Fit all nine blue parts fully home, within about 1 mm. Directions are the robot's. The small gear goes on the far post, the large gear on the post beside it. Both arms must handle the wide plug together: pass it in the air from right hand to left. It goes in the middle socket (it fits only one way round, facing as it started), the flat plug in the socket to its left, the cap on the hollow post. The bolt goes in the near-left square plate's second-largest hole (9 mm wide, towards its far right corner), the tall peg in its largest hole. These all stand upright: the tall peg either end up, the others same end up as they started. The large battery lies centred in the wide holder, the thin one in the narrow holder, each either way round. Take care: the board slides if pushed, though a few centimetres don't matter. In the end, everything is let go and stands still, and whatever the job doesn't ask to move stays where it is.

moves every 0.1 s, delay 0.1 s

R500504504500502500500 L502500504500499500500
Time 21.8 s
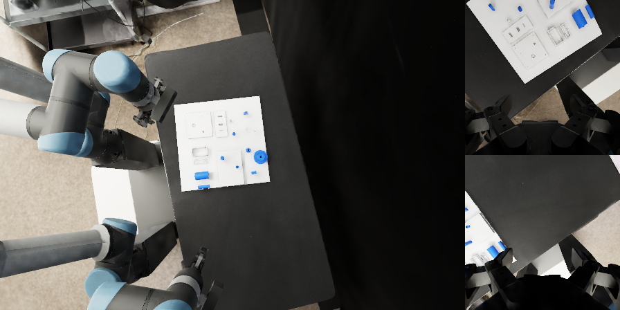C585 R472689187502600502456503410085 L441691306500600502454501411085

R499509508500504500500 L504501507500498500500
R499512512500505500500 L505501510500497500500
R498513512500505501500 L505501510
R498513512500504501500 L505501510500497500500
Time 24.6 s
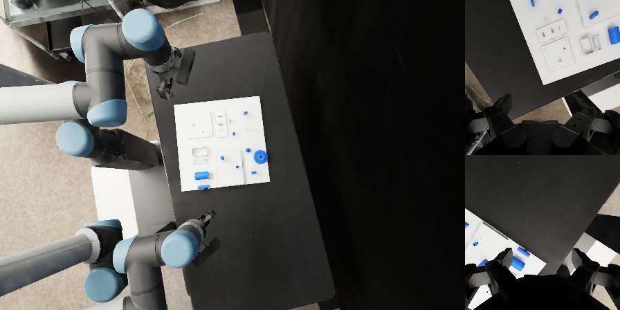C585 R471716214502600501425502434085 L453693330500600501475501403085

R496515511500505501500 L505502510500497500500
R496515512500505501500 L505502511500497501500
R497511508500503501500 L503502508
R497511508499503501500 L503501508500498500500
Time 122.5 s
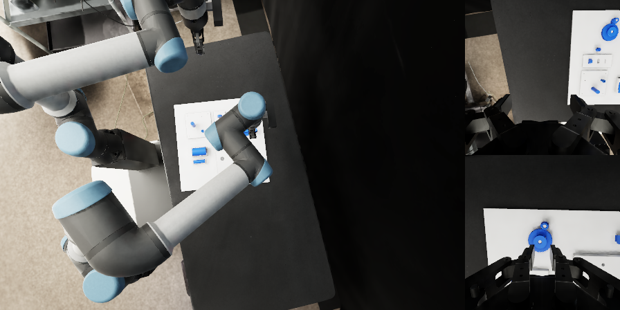C585 R518741303508600504513503401024 L473696366500600500509500400085

R515524481503498489500
R514524478503498488500
R512523475503498487500
R510522471503498487500
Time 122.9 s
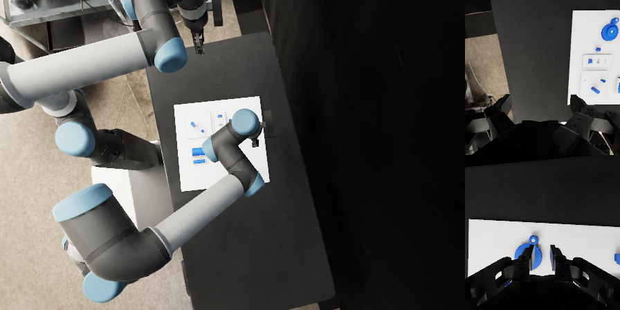C585 R523749296523597509516505401024 L473696366500600500509500400085

R507519468503499486500
R504517466502499486500
R500513464502499485500
R498510463501499486500
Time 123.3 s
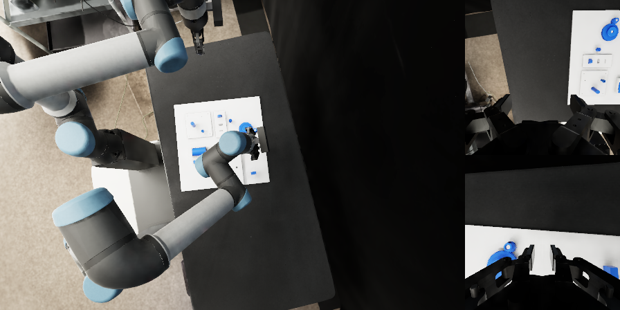C585 R525755284540591513519505402024 L473696366500600500509500400085

R494506462501499486500
R492504462501500486500
R489500463501500487500
R488498464500501488500
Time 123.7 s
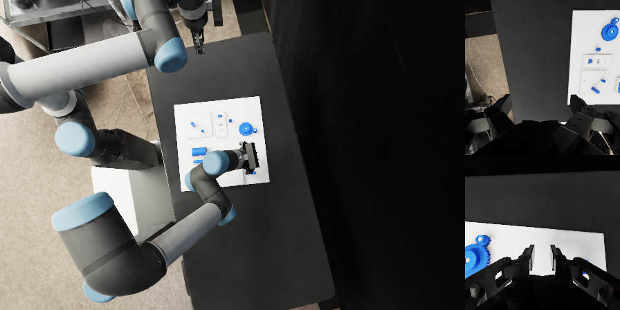C585 R522757271555582514520504402024 L473696366500600500509500400085

R487496467500501489500
R487495470500501490500
R487495473500500492500
R489495478500500493500
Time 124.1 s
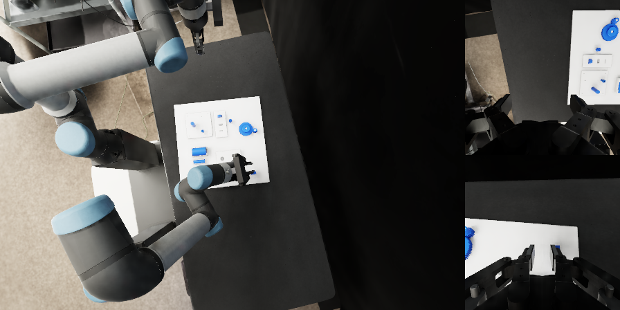C585 R517755260566574514520502402024 L473696366500600500509500400085

R491496483500501495500
R495497489500501497500
R498500494
R500501497
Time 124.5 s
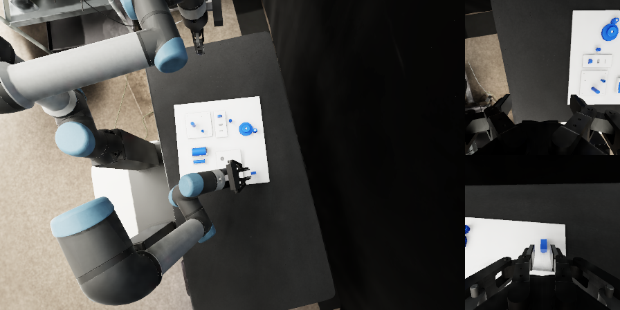C585 R515753256569571514519501402024 L473696366500600500509500400085

hold
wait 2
R503510500
R508527501
R510534502
